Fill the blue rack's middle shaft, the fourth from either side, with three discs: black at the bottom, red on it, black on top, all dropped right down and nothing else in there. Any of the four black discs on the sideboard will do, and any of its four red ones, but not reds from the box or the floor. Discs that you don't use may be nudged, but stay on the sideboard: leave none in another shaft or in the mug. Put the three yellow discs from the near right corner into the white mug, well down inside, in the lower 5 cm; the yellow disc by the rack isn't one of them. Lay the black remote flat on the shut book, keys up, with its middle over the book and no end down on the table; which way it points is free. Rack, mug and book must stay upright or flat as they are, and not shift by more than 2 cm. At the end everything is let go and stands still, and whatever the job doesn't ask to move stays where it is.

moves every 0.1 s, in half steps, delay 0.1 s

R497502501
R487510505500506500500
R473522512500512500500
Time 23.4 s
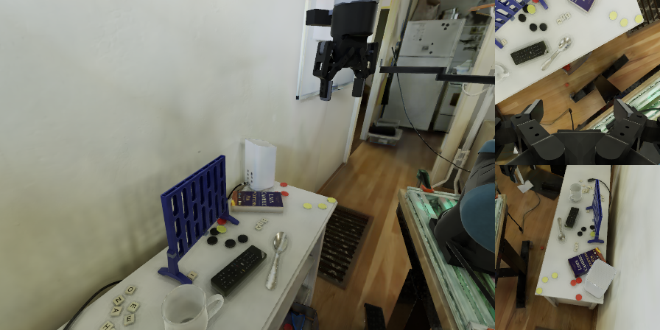C525 R548527376502600499588499548085

R455536520500518500500
R434554526500526500500
R415574531500534500500
R400594531500542500500
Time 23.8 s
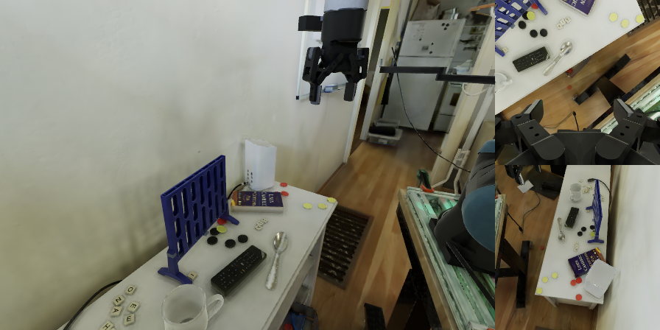C525 R542531379502600499591499541085

R387614530500548500500
R377634524500554500500
R371654517500558500500
R369672507500562500500
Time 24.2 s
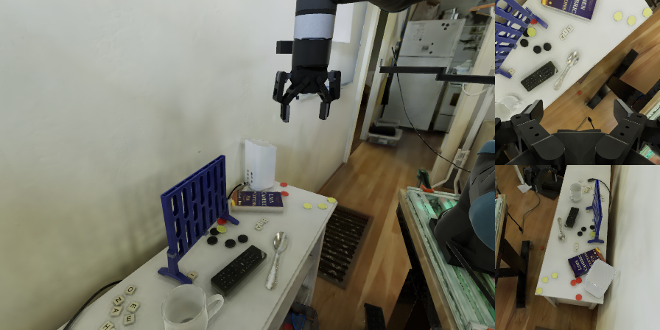C525 R528544383501600500598499521085

R370686494500564500500
R375700482500566500500
R383710468500568500500
R395716455500568500500
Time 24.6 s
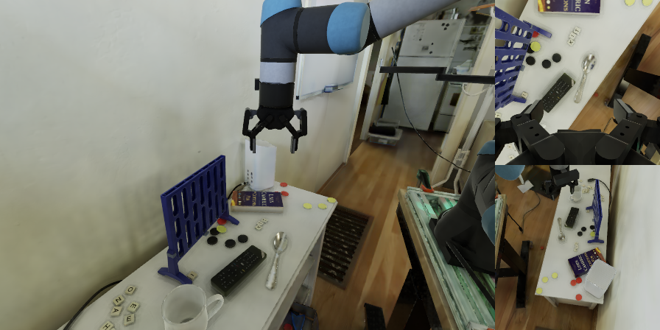C525 R514563383501600500600499498085

R409720444500568500500
R425718436500566500500
R440712427500564500500
R457704423500560500500
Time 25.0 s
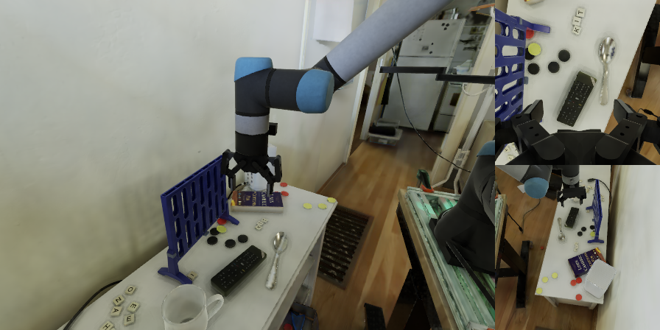C525 R501588378500600500595500470085

R470690422498556499500
R482674425498550499500
R493654430498544499500
R500632439498538499500
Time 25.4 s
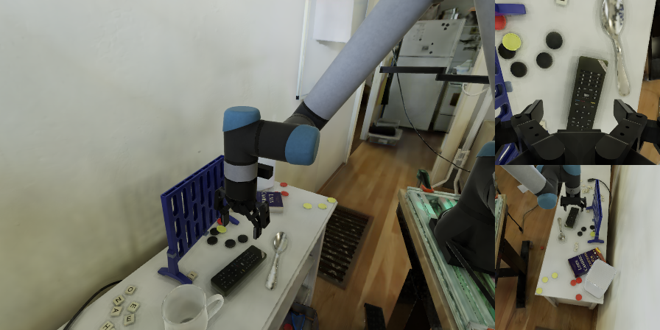C525 R496611369500600500585500448085

R505606448499530497500
R508578462501522498500
R507552473501514498500
R507532483501508498500
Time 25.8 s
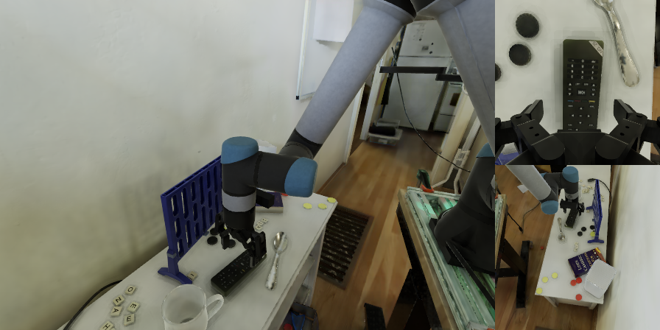C525 R496625363500600500577500436085

R507518490
R508510492
R507508494
R506506496
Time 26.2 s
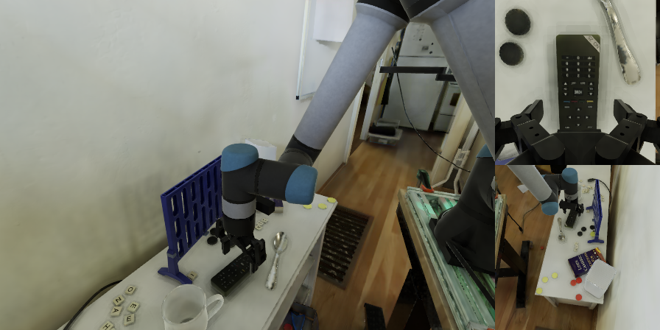C525 R496627362500600500576500435085

R506504496
R505504498
hold
hold
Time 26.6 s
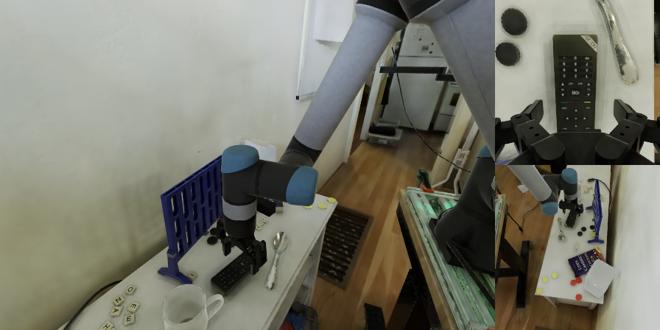C525 R496627361500600500576500435085

hold
hold
hold
R499500502499500502488
R498502504499500502488
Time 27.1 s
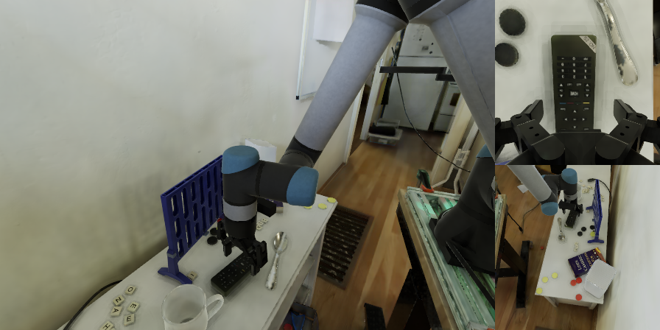C525 R497627361500600500576500435085

R498504504499500502488
R498504504
R500506504
R500506504
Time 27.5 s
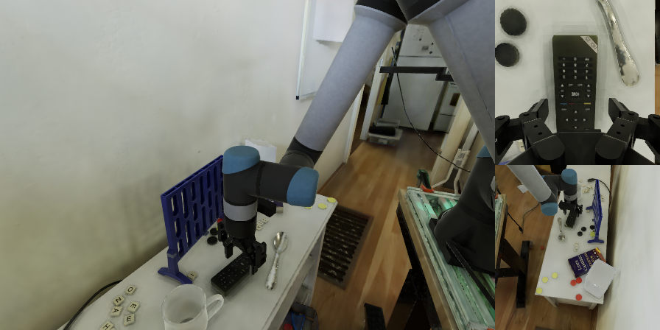C525 R496628362500600500576500435073

R500506504
R500506504
R500506504
R500506504
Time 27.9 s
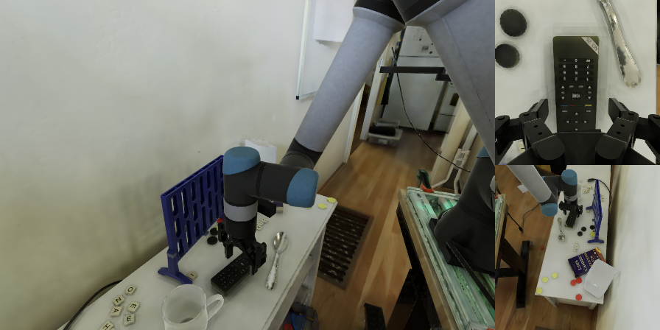C525 R497628362500600500576500435073

R500506504
R500506504
R500508504
R500508504
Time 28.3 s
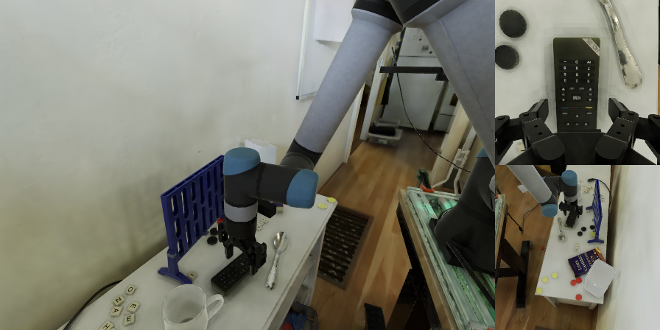C525 R497629362500600500576500435073

R498506504
R498506504
R499506502
R499506502
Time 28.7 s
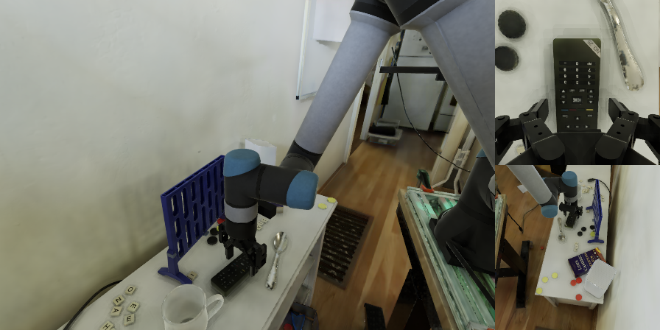C525 R497630363500600500576500435073

R497506501
R497506501
R497508501
R497508501
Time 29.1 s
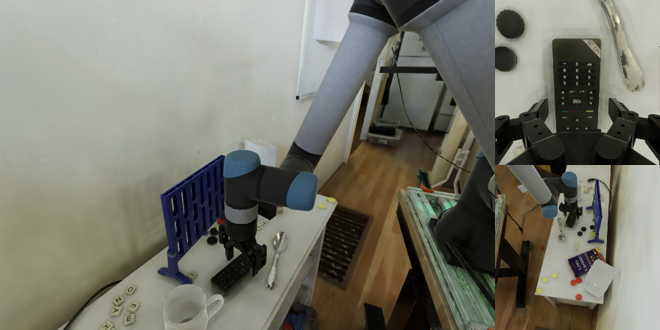C525 R497631363500600500576500435073

R497506501
R497506503
R497506503
R497508503
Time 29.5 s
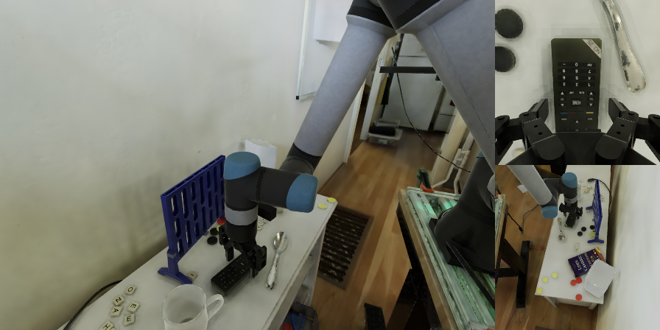C525 R497632363500600500576500435073

R497506501
R497504501
R497502501
hold
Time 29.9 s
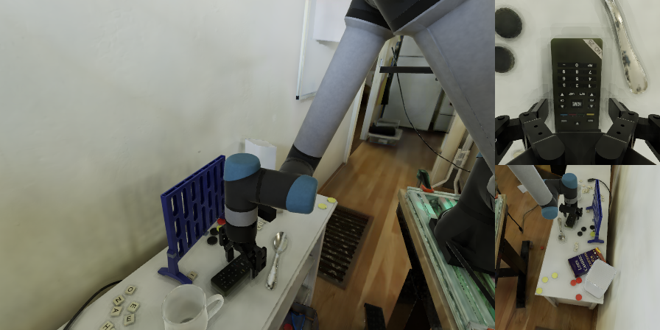C525 R497633363500600500576500435073

hold
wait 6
R500500500501502498460
R500500500501502498460
R500500500501502498460
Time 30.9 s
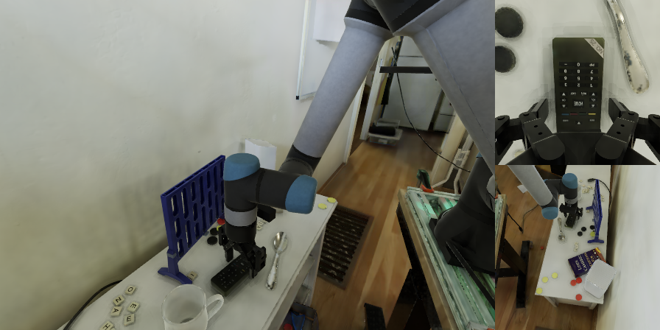C525 R496633363500600500575500434072

hold
R501500498500500500460
R501500498500500500460
R502476501500500500460
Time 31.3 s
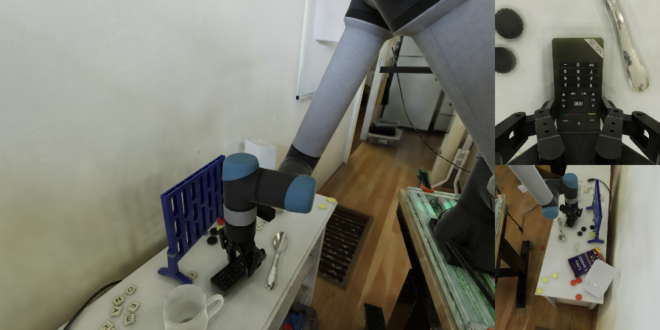C525 R496632363500600500575500434050

R504450502500500500460
R525428533500514500490
R545410563500526500490
R565402593500540500490
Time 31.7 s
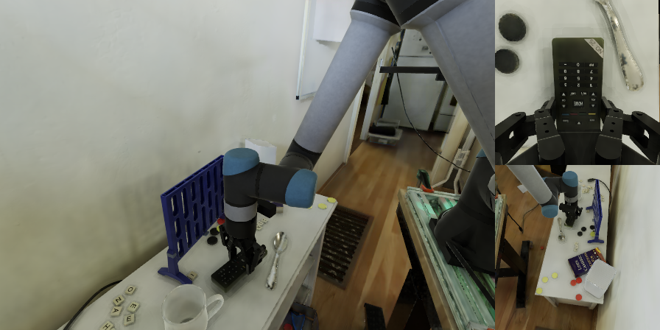C525 R498627365501600500573499432050

R578398612499548502490
R587396622499552502490
R568420594499542502490
R569420597499542502490
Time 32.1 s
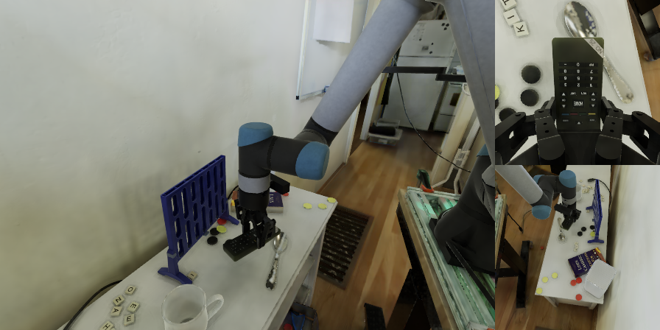C525 R506617376501600500561499421050

R573418599502544501490
R579410610502548501490
R586404619502552501490
R591400624500554500490
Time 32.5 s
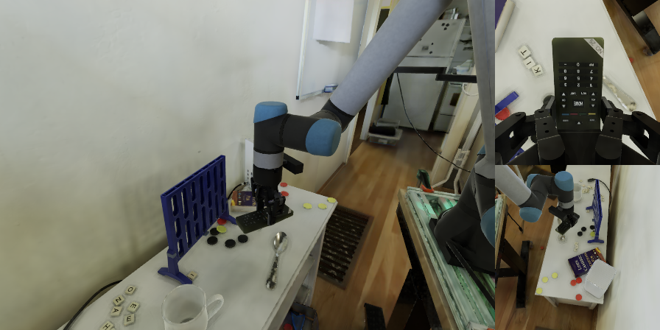C525 R516606390501600500543500410050

R570422595500542500490
R551446565500528500490
R530468537499516502490
R516482520501508503490
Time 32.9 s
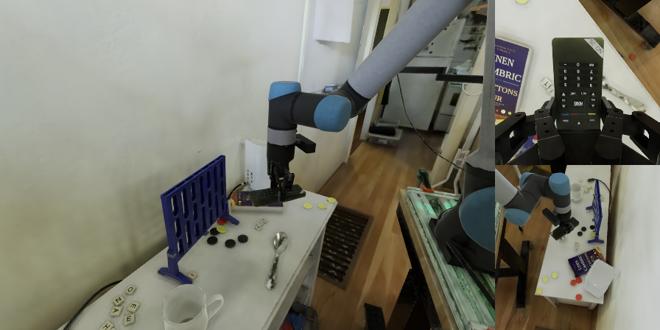C525 R523598401501600499527499404050

R507490509
R503492503
R501494503
hold
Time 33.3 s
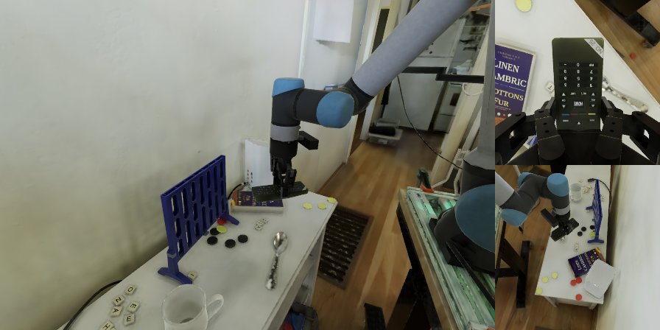C525 R525597402500600500526500403050

hold
hold
R489510515500504500490
R468532556500512500490
R440566611499524497490
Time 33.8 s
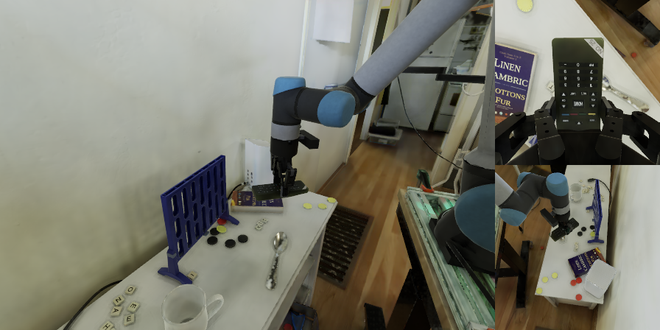C525 R524596403499600500525500403050

R418606667499538497490
R410642701499546497490
R430622664500538500490
R441630653500536500490
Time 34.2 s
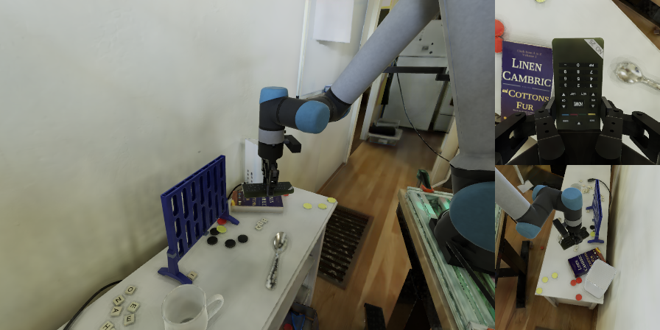C525 R514608423500600500510500400050

R460610620500528500490
R473582584500520500490
R484556552498512499490
R493534527498506499490
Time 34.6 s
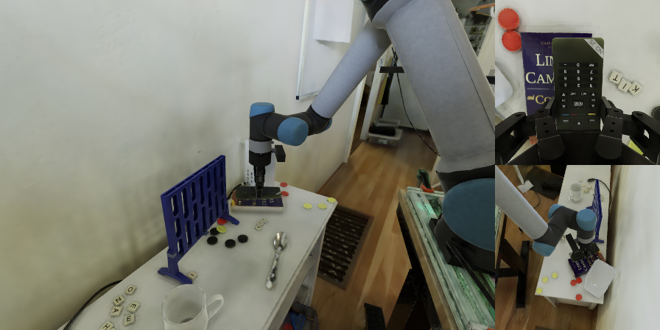C525 R510619435499600500500500400050

R496520514
R498514506
R499510502
R500508500
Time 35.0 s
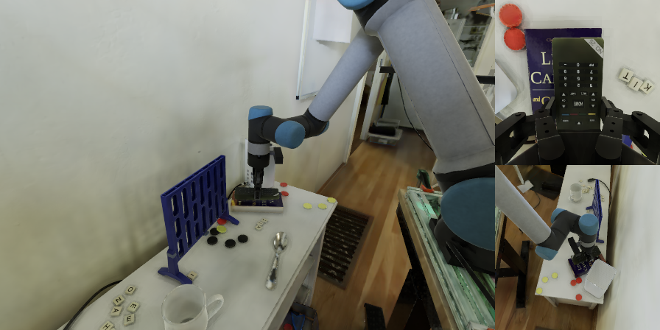C525 R509621437499600500498500400050

R500506500
hold
hold
hold
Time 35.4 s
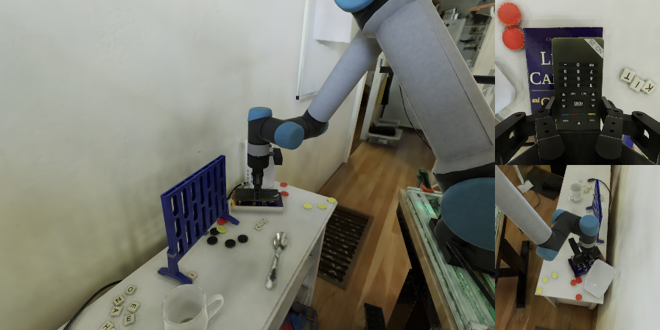C525 R509622438500600499498499400050

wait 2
R501500498
R501502498
R501504498
R500506500
R500506500
R500508500
R501510498
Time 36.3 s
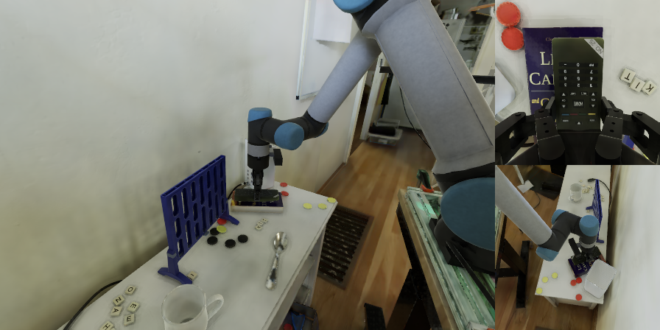C525 R509623438500600499498499400050

R500510500
R500510500
R500508500
R500508500
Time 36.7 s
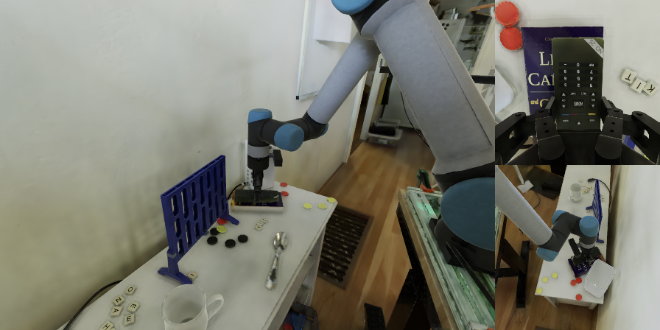C525 R509624438500600499498499400050

R500508500
R500508500
R500508500
R500510500
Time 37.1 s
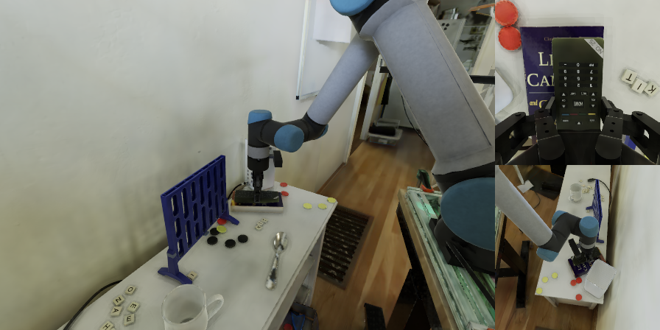C525 R509624437500600499498499400050

R500510500
R500508500
R500506500
hold
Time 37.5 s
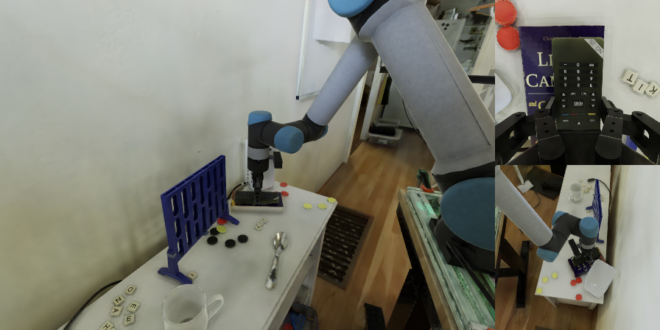C525 R509625437500600499498499400050

hold
R500500500
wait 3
R500500500500500500517
R500500500500500500517
R500500500500500500517
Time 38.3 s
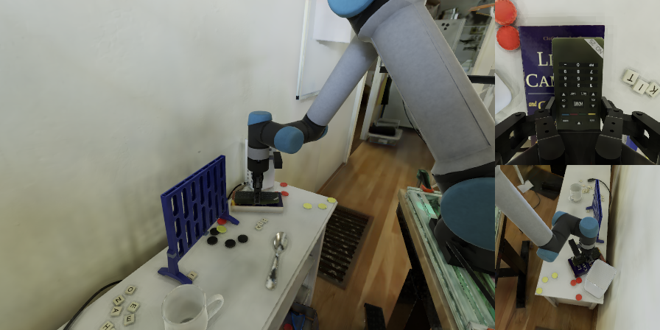C525 R509625438500600500498500400050

R500498500500500500517
R500480500500500500512
R500460500
R518440499
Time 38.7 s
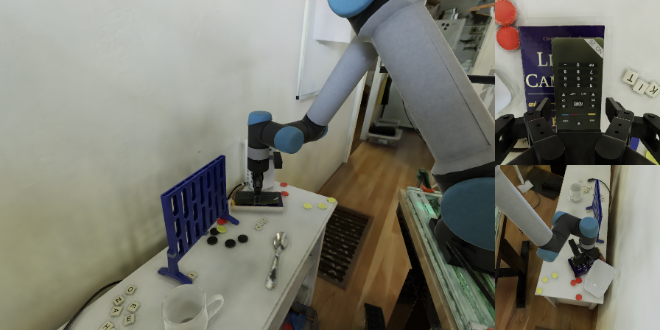C525 R509625437500600499498499400066

R538426499500496500500
R565420495
R587418494500492500500
R574436495502494501500
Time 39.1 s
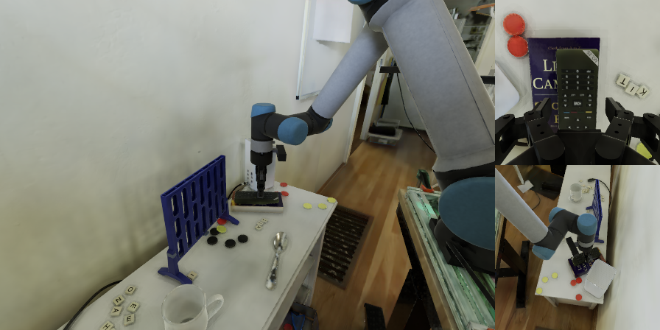C525 R513618437500600499499499400066

R554454495
R531472498
R516484498
R508490501
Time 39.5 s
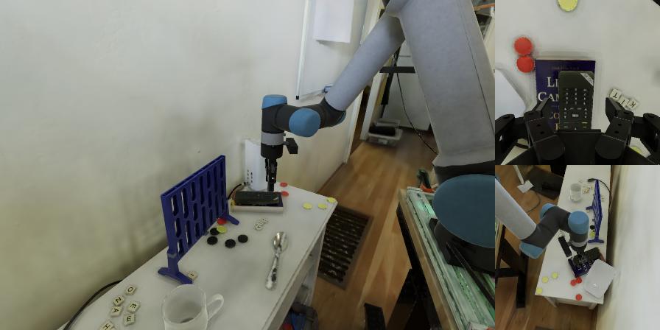C525 R521612436500600499501499400066

R504492502
R501494503
R499496502
hold
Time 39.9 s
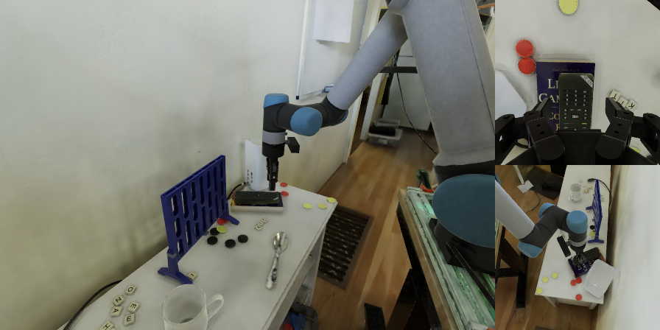C525 R521611436500600500501500400066

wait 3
R521514507498498499500
R578546522500496500500
R647584532500492500500
R709614530500490500500
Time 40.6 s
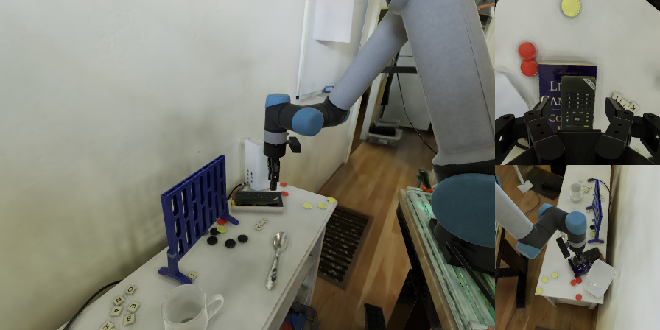C525 R526613438499600500502500400066

R680598520498490499500
R687594506498490499500
R653574493498492499500
R611552491
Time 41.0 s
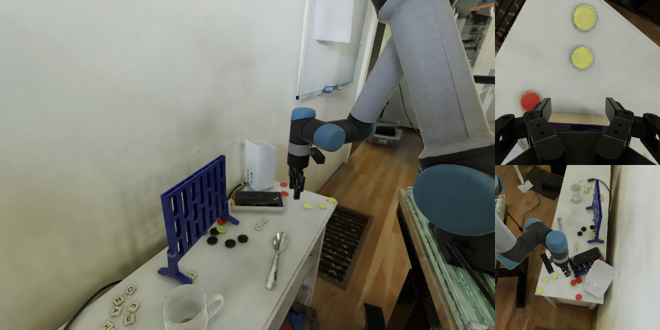C525 R549625442499600500506501400066

R571534491
R540520493
R520514493
R509510493
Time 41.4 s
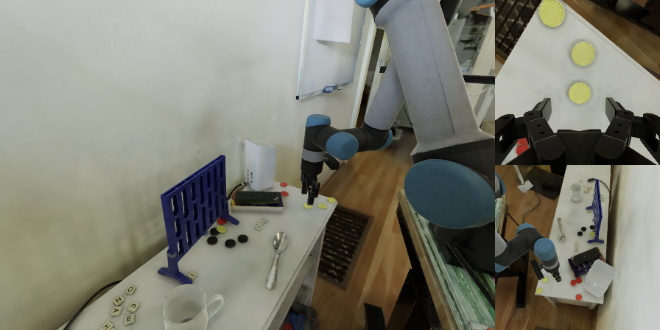C525 R557628441499600501508501400066

R505508493
R502506494
R502504496
hold
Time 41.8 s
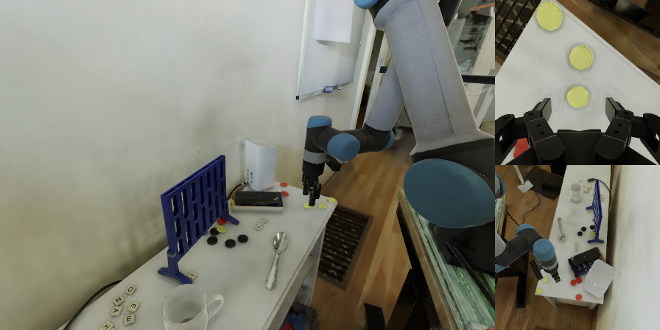C525 R558629440500600500508500400066

hold
hold
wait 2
R499500502500500500477
R499502502500500500477
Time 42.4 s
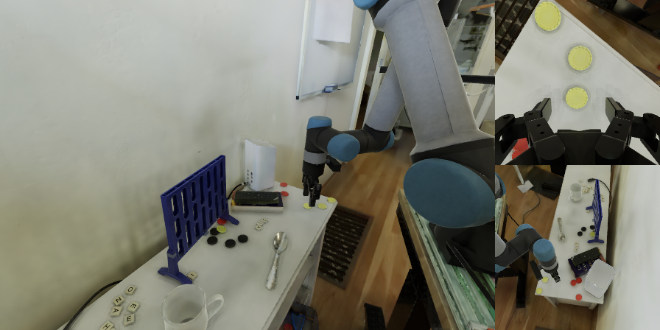C525 R558629440500600500508500400066

R499504502500500500477
R499506502
R501508503500500500493
R501508503
